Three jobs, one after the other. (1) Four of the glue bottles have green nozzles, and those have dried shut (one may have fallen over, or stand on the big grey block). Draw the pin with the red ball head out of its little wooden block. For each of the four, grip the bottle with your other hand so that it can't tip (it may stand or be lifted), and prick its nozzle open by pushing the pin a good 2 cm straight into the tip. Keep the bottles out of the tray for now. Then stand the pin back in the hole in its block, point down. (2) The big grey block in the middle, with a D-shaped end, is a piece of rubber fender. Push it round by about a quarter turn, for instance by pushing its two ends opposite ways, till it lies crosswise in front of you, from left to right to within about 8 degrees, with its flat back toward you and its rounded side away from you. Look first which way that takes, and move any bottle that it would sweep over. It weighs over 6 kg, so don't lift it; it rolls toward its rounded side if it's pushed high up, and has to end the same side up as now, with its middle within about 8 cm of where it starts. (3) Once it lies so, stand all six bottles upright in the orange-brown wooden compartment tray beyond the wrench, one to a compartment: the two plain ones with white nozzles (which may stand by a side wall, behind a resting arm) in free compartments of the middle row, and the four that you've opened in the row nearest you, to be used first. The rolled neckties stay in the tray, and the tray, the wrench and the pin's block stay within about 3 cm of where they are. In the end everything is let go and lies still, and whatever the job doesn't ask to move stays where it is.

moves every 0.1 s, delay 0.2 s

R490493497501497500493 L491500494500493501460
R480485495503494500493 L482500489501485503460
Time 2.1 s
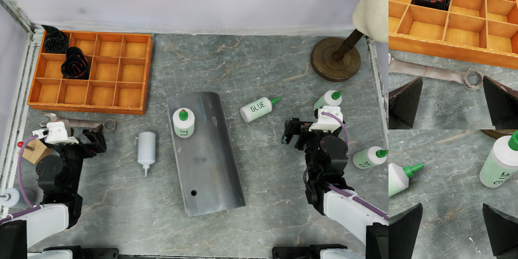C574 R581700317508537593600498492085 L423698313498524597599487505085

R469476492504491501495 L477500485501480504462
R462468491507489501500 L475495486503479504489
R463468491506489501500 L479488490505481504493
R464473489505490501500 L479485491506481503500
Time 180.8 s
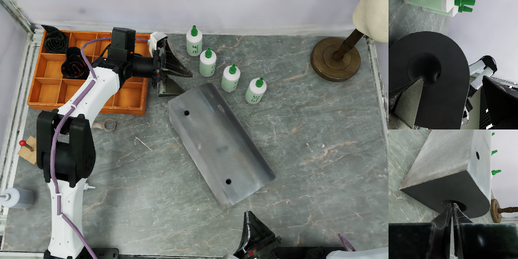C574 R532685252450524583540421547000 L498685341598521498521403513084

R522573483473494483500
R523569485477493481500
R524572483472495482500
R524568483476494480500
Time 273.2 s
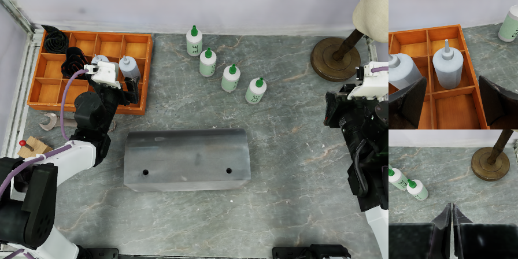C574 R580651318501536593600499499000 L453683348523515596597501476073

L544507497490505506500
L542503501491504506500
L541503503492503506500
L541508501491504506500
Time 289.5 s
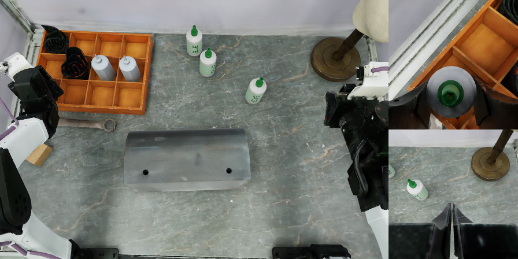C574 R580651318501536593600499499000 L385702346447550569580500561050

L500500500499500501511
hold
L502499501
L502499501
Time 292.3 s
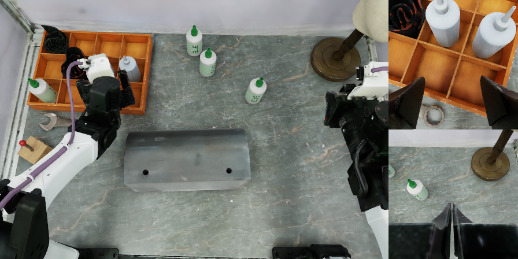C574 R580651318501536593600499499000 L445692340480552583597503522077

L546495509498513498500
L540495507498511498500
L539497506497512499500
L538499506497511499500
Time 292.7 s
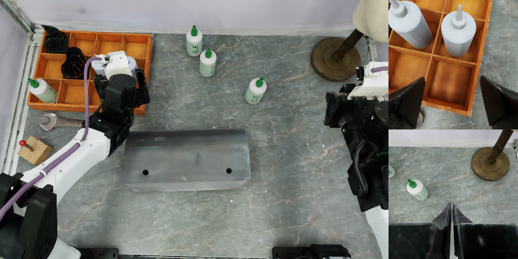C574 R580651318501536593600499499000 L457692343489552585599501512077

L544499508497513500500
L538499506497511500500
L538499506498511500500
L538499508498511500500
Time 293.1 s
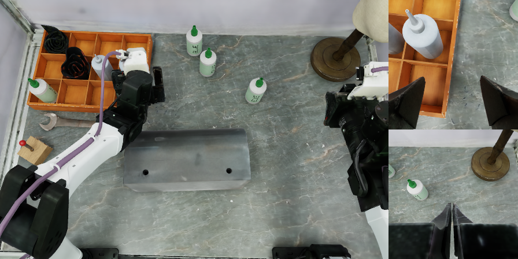C574 R580651318501536593600499499000 L467692345496553585600500504077

L544499512499512500500
L537499509499510500500
L537500509499510501500
L537500511499510501500
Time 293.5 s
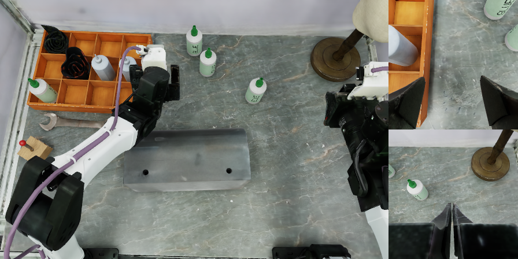C574 R580651318501536593600499499000 L478693348504553584600500495077

L542499516500510501500
L535499512500509500500
L534500509499509501500
L532500509499508501500
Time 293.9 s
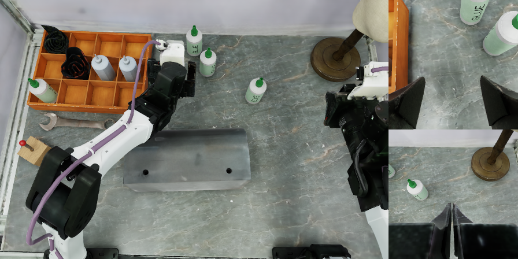C574 R580651318501536593600499499000 L491694352512553584599500487077

L533497513500508501500
L530499510500508501500
L522500505499507501500
L517499504499506501500
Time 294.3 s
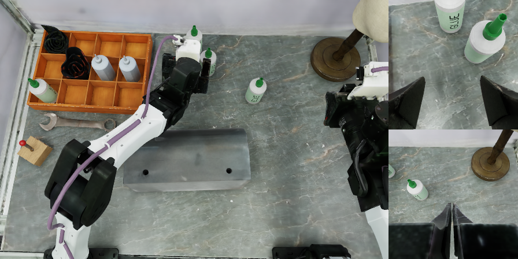C574 R580651318501536593600499499000 L499695355515552584598500482077

L515497505500505501500
L515496506500505501500
L515497504500505501500
L514497503499505501500
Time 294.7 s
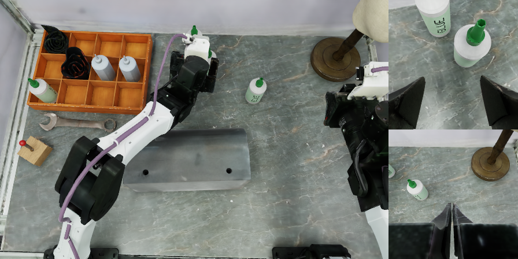C574 R580651318501536593600499499000 L504696357518552584598500479077

L512498503499504501500
L512497503499504500500
L510497503499504500500
L508497501499504500500
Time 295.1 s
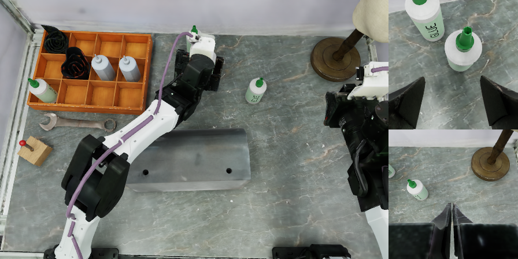C574 R580651318501536593600499499000 L507696358519551584597501477077

L506496501499503500500
L504496500499503501500
L504496500500503501500
L504496500500503500500
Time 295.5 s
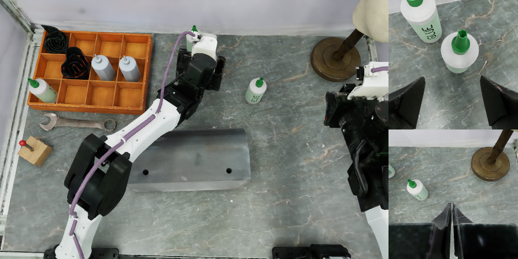C574 R580651318501536593600499499000 L508697359520552583597501476077

L505496500500503500500
L504496500
L503496500
L502498500
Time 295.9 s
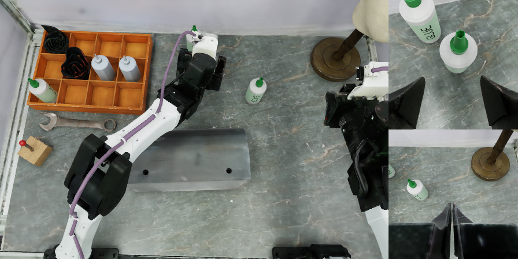C574 R580651318501536593600499499000 L509696359521551583597501475077

hold
hold
hold
hold
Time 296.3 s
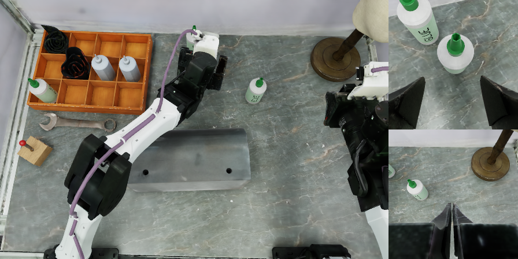C574 R580651318501536593600499499000 L510696359522552583596501474077

hold
L505506508
L510512515
L510513515
L506516513
L502514511
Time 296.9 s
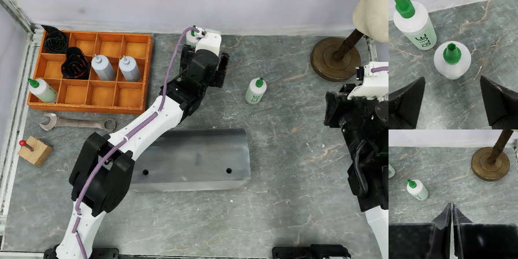C574 R580651318501536593600499499000 L513697363523550583596501474077

L502507514
L501505514
L498506512
L495506509
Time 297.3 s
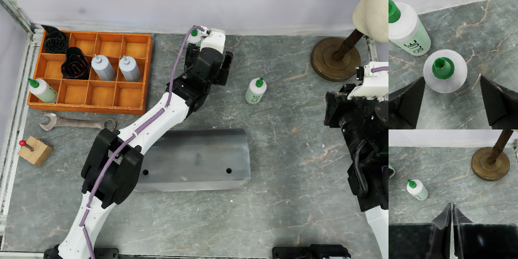C574 R580651318501536593600499499000 L515701365523551583596501473077

L494506509
L493505510
L493504512
L493505513
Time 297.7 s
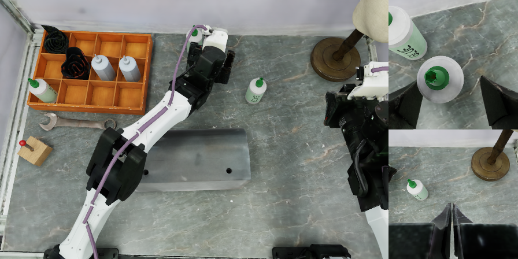C574 R580651318501536593600499499000 L516702367523551583596501473077

L492505510
L491504507
L490504505
L490502505
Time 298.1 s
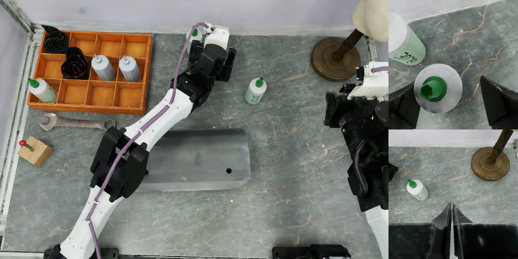C574 R580651318501536593600499499000 L517703369523551583596501472077

L490502505
L490501505
L492501504
L494501503
L495501502
L498501500
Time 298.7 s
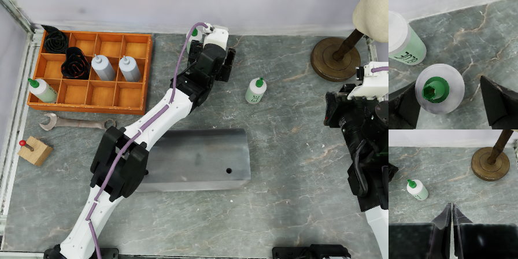C574 R580651318501536593600499499000 L516703370523551583596501473077

hold
L501501499
hold
L500501499499500500460
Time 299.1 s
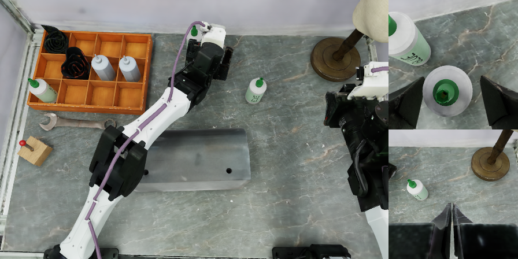C574 R580651318501536593600499499000 L515703370522551583596501474077

L500501499499500500460
L500501499499500500460
L500500500500500500460
L500500500500500500460
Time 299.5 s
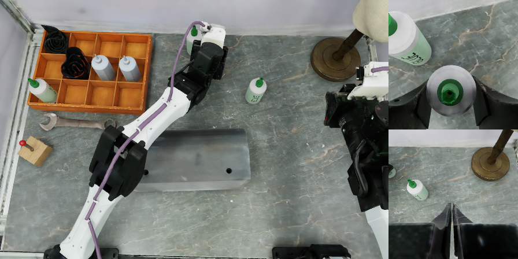C574 R580651318501536593600499499000 L515703370522552583596501474050

L500500500500500500460
L502479502502500498490
L505456505504500497490
L497436502504498497490
L489417500506496496490
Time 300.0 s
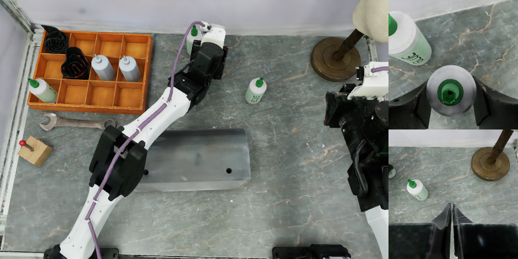C574 R580651318501536593600499499000 L515703370522552582596501473050

L489424501507496495490
L493429502509497494490
L485429499511494493490
L473433495511491493490
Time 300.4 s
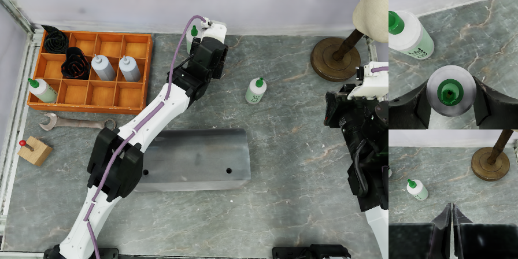C574 R580651318501536593600499499000 L513697367521557579596503473050

L461435489510489493490
L471434499513489492490
L482432508515491490490
L482436507516490490490
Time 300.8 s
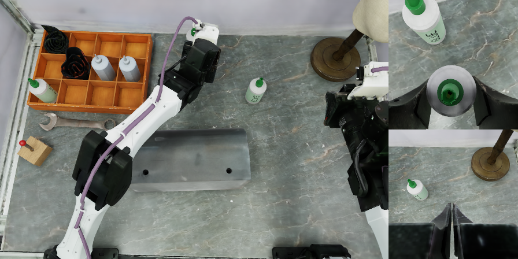C574 R580651318501536593600499499000 L505696361517561578597505476050

L471446498514489491490
L462450490513487492490
L469445496514488492490
L468440501516487491490
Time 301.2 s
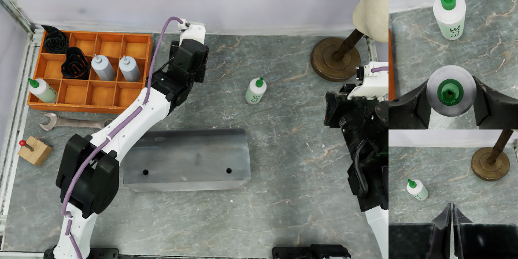C574 R580651318501536593600499499000 L497692359512560579598504482050

L465441502517486491490
L458448495515485492490
L465452497514487492490
L466452499515487492490
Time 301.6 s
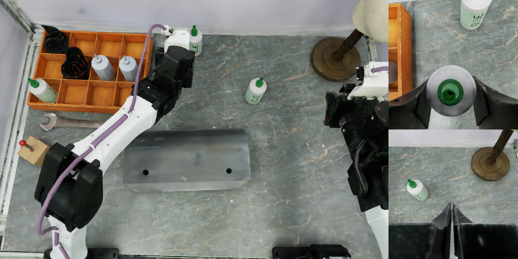C574 R580651318501536593600499499000 L487690354506559581599504490050

L465454499516486493490
L458457494515485493490
L466457497514487494490
L463456499515486494490
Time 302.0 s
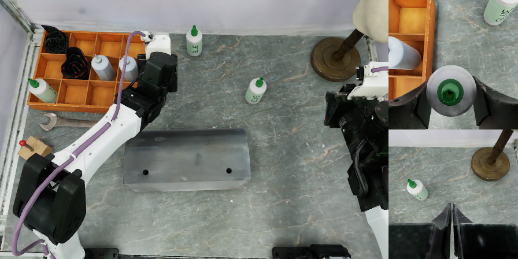C574 R580651318501536593600499499000 L475688348497558581600504500050

L462457501516485494490
L455462496515484495490
L463464498514486495490
L460462501515485495490
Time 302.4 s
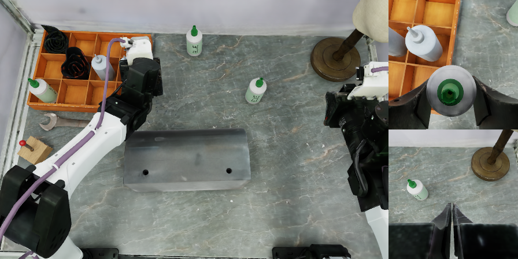C574 R580651318501536593600499499000 L465686346491557582600504509050

L459461503515484495490
L453463502515483496490
L461463503514486496490
L461464505514486497490
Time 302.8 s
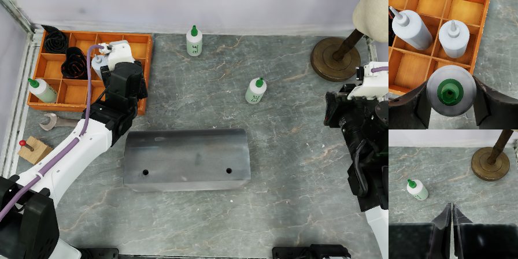C574 R580651318501536593600499499000 L453686343482556581598504519050

L463464507513486497490
L460465506513485497490
L459466505513485498490
L457466505512485498490
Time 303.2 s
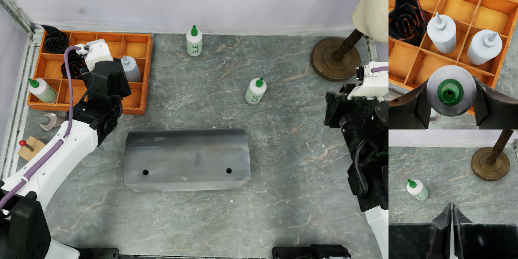C574 R580651318501536593600499499000 L440684343472554579595503531050

L455466505511485499490
L455467506511485499490
L456466506511485500490
L455468508511485500490
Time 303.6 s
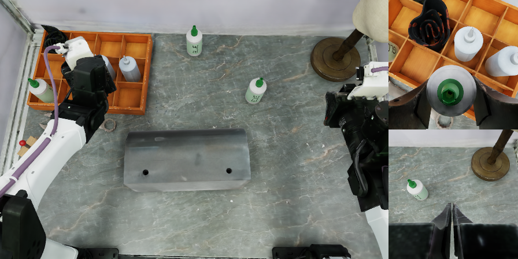C574 R580651318501536593600499499000 L430683344465553577591502540050

L452469509511484500490
L457470511511485500490
L463479512511487501490
L471491512510489501490
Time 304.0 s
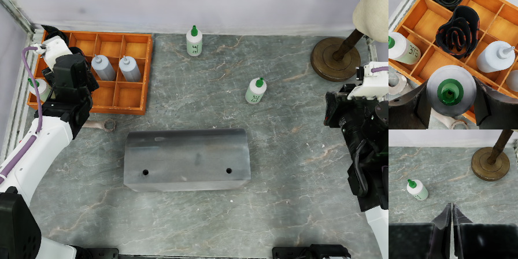C574 R580651318501536593600499499000 L416682344456553572586502551050

L482503511509492501490
L490508511509494501490
L494509509510495501490
L495509508510495501490
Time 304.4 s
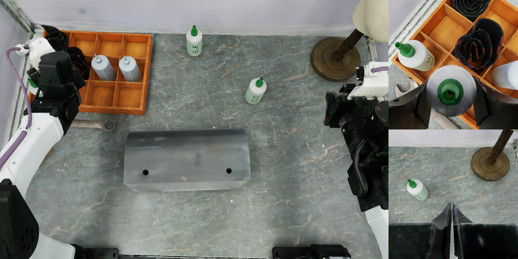C574 R580651318501536593600499499000 L408685345450553569582503557050

L495508509510495501490
L495506509511495501490
L495505509511495501490
L495505509511495501490
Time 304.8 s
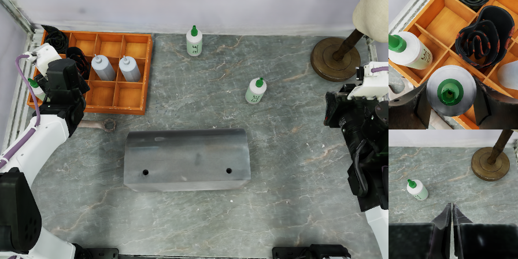C574 R580651318501536593600499499000 L408694345450554568582503557050

L495498509511495501490
L494497507510495501490
L495495505509495501490
L494495504508495501490
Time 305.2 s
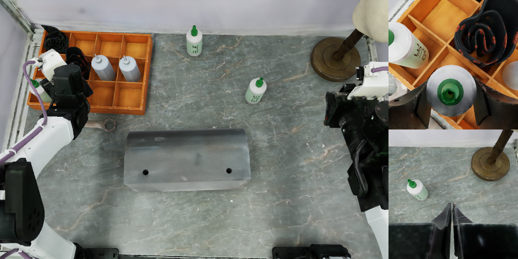C574 R580651318501536593600499499000 L408699345450554568582503557050

L494497503507495501490
L494497503506495501490
L494497502506495501490
L495497502506496501490
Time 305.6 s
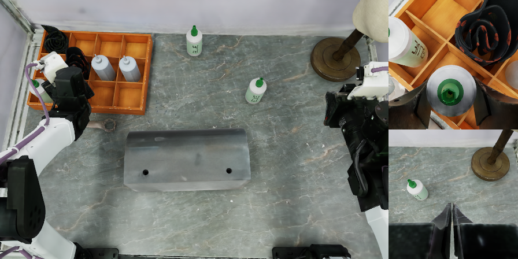C574 R580651318501536593600499499000 L408702344450554568582503557050

L495499501505496501490
L495499501505496501490
L495499501504496501490
L495499501504496501490
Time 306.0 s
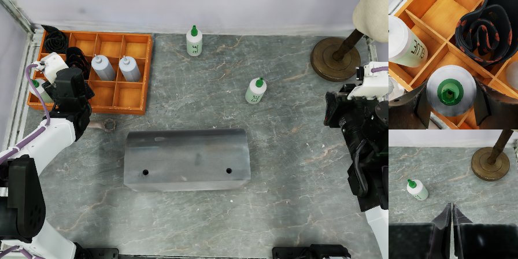C574 R580651318501536593600499499000 L408702344450553568582503558050

L496499500504496501490
L496499500504496501490
L496499500504496501490
L495499500503496501490
L496499500502497501490
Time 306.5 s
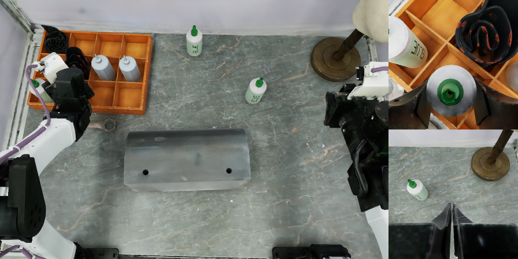C574 R580651318501536593600499499000 L408702345450552569581502558050

L497499499
hold
hold
hold
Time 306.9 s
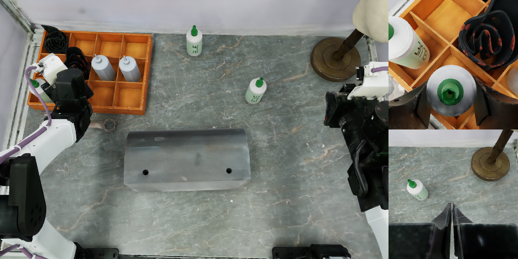C574 R580651318501536593600499499000 L407702345447550568579501561050

hold
L500499500500500500514
L500499500500500500512
L500499500499500500511
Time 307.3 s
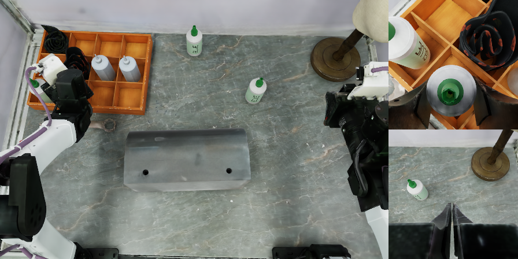C574 R580651318501536593600499499000 L407702345447550568579501561050

hold
hold
hold
L505496496
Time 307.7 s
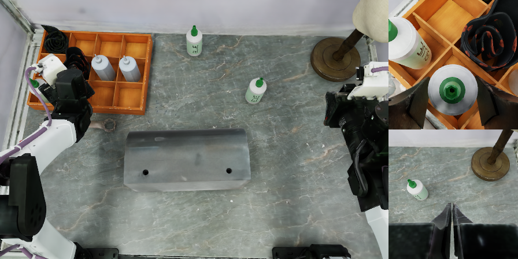C574 R580651318501536593600499499000 L406702344446550568579501561061

L508491492
L510487489
L513482487
L515478486
L515478486
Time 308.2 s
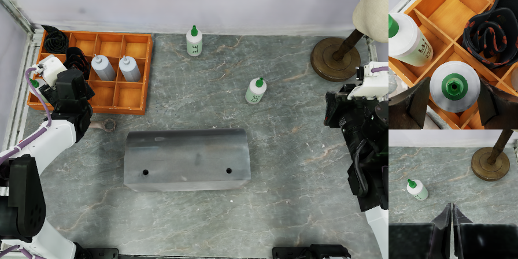C574 R580651318501536593600499499000 L406702343446551567579502562061

L513480485
L512482484
L513481483
L514480483
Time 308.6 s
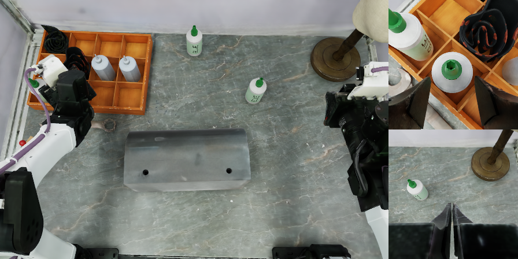C574 R580651318501536593600499499000 L410696340447550568579501561061

L515478483500501500500
L516478483
L522479486500504501517
L529480490501507501517
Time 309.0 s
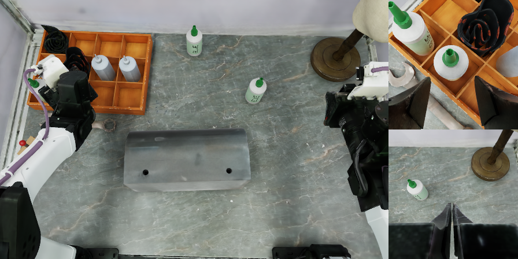C574 R580651318501536593600499499000 L413691337447550568579501561061

L538482499501511501512
L543483505502514501500
L539485508502513501500
L541483514503515501500
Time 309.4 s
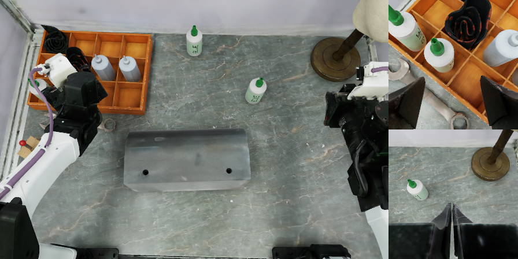C574 R580651318501536593600499499000 L422686336452549573584500555077

L545481521505517500500
L550480525505520500500
L542485522504517500500
L544488522504517500500
